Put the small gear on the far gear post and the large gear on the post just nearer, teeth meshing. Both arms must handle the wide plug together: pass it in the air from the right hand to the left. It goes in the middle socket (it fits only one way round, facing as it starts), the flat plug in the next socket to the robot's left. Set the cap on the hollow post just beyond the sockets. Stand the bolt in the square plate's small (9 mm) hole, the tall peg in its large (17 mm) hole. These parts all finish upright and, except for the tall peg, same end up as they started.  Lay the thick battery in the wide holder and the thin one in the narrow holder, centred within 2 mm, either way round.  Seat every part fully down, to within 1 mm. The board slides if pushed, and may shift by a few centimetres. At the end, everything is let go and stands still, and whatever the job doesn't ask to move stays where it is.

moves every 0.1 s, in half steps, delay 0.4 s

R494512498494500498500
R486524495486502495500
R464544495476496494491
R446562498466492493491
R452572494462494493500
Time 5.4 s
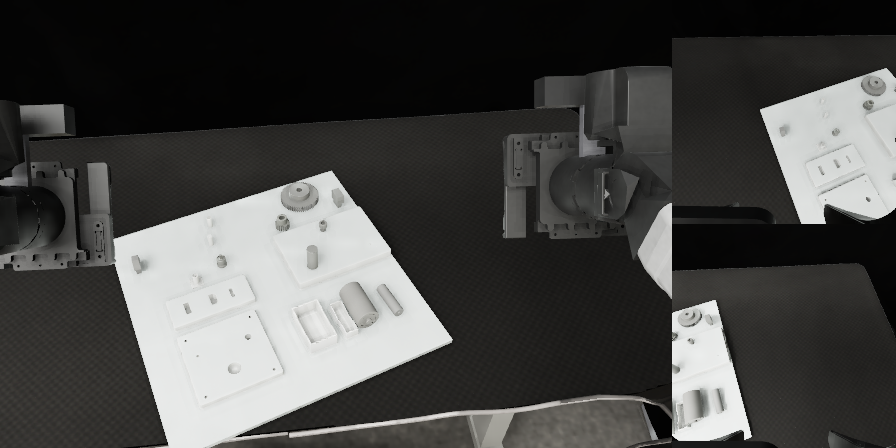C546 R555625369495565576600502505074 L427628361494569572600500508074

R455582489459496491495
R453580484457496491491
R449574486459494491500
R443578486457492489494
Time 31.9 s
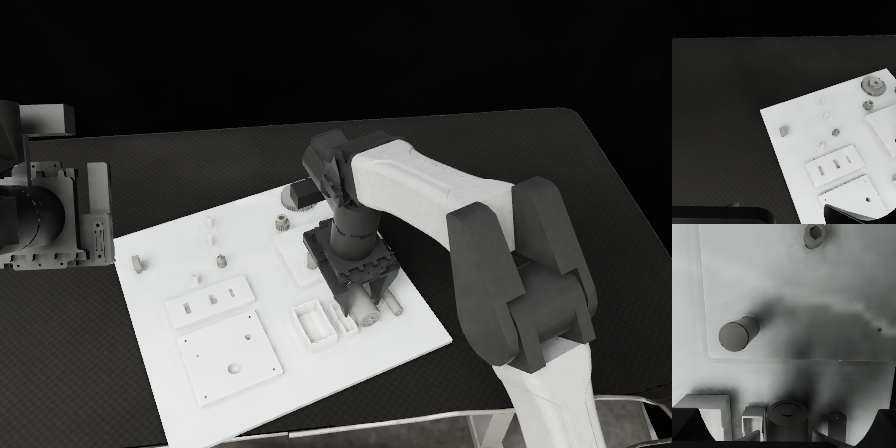C546 R506677377492599514590501544045 L427628361494569573600500508074

R511458481496502498500
R507440486500502500500
R502424498506500502500
R498430506510500505500
R498442506510502505500
R500460502508502505500
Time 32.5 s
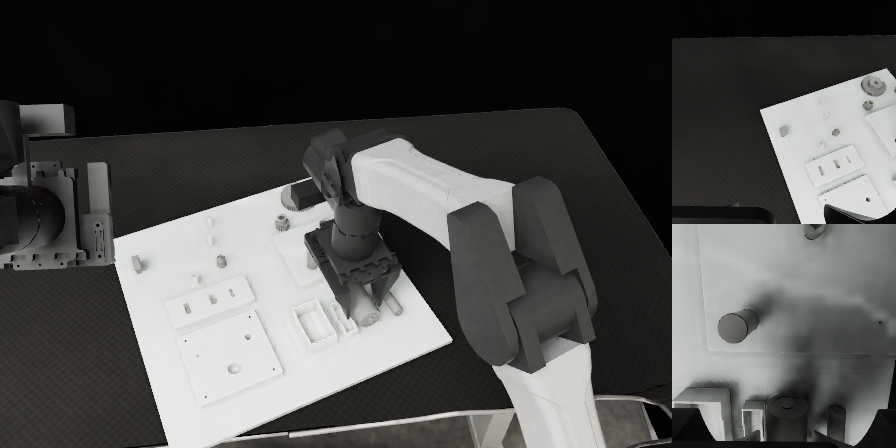C546 R507676375494599512590501544045 L427628361494569573600500508074

R502472498
R500476500
R500476500
R500478500
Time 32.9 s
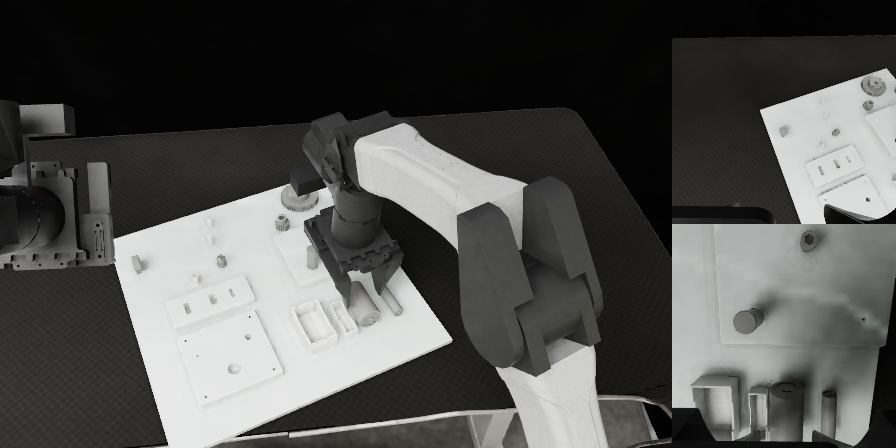C546 R507670376493599513590501544045 L427628361494569573600500508074

R500484500
R500494498
hold
R500506498
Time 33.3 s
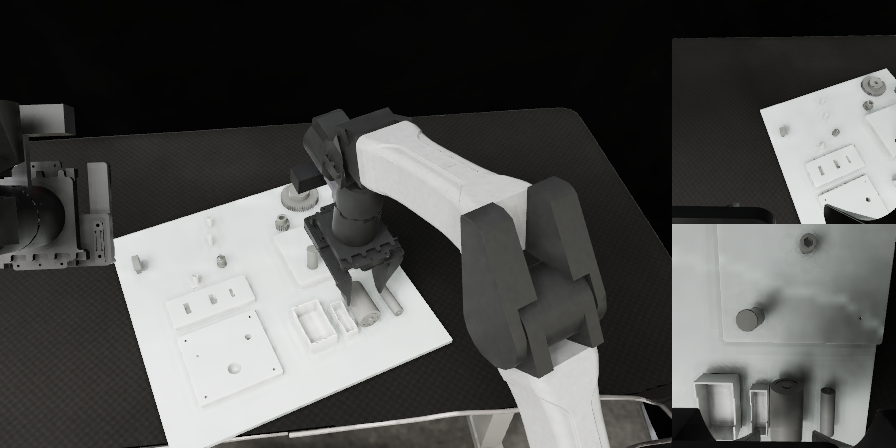C546 R507668376492599515590501544045 L427628361494569573600500508074

R500506498
R500506498
R502506498
R502506498
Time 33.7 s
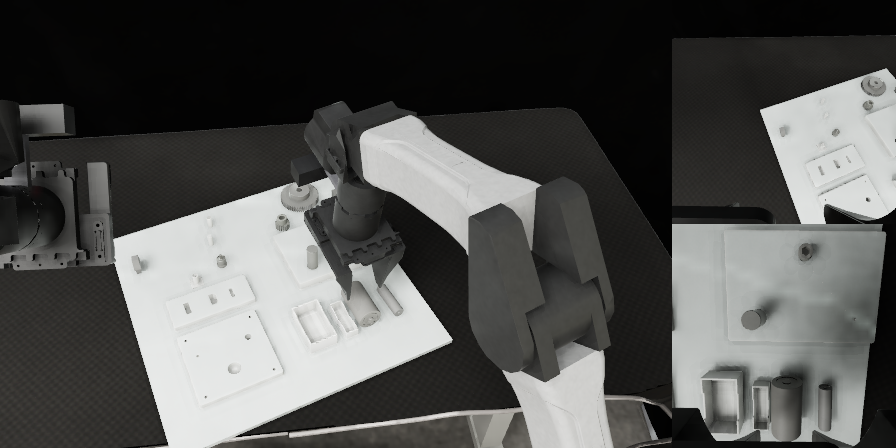C546 R507666376491598516590501544045 L427628361494569573600500508074

R500506498
R500506498
R502506498
R498518506
R495528512500498500500
R493532515
R493540515
R493546517
R493552517
R495556512
R497556508
R497552508498498498500
R497544510
R495538514
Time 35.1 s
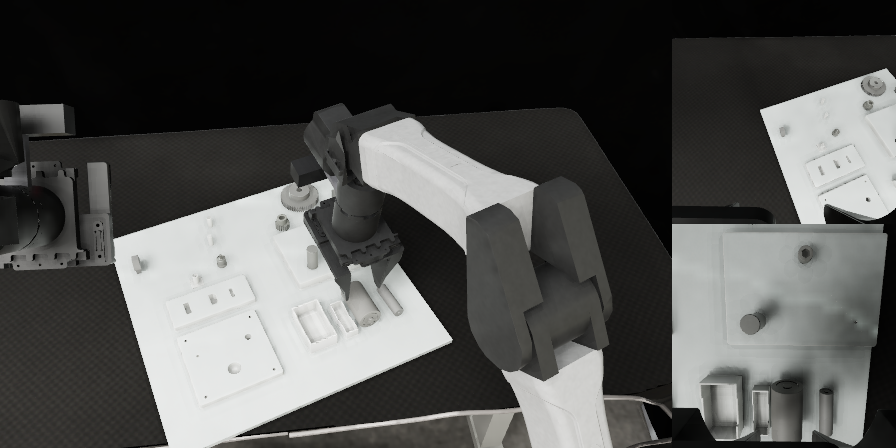C546 R506668376491598517590501544045 L427628361494569573600500508074

R495536512
R495534512
R495532512
R495532510
